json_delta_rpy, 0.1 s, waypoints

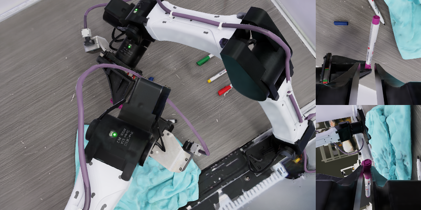R 313 13 127, -35 87 -34, 12 -32 -94, 13. L 248 -3 161, 11 -21 -97, -43 87 -23, 24. Camera 146 0 759, 16 -10 -98, -53 -85 0

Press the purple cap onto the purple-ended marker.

{"right": {"position": {"x": 0.4, "y": 0.3, "z": 4.4}, "rotation": {"roll": 0.2, "pitch": -0.4, "yaw": 0.9}, "grip": 0.00}, "left": {"position": {"x": -4.6, "y": 1.8, "z": -3.2}, "rotation": {"roll": 1.8, "pitch": 0.7, "yaw": 18.6}, "grip": 0.34}}
